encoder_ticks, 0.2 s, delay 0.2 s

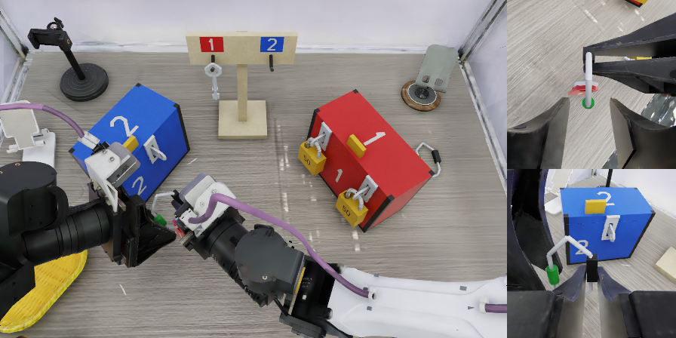R joints 68 91 43 45 23 -5, 234 93 202, 71 70 -6, 71 -70 11, 10. L joints -22 48 36 -22 30 -2, 207 129 181, 48 -73 -48, -69 -66 31, 44. Camera 5 0 720, 48 -2 -88, -1 -100 2
2822,3080,2533,2556,2314,1986,10,1800,2589,2461,1792,2387,2023,44

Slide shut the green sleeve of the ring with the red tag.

2822,3080,2533,2556,2314,1986,0,1809,2576,2464,1778,2393,2028,45
